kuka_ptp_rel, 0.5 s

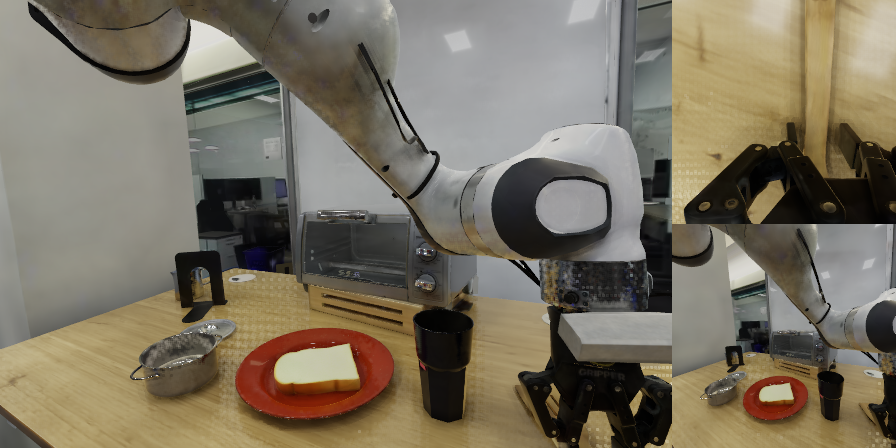R joints -38 62 -13 -73 8 131 -67, 466 -554 16, -13 -4 -99, -29 96 -1, 42. Camera 80 -468 326, 88 45 -14, 45 -89 -6

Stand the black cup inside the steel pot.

PTP_REL {A1 0.03, A2 -0.09, A3 -0.01, A4 -0.11, A5 0.00, A6 -0.08, A7 -0.01}
GRIP(42.3)
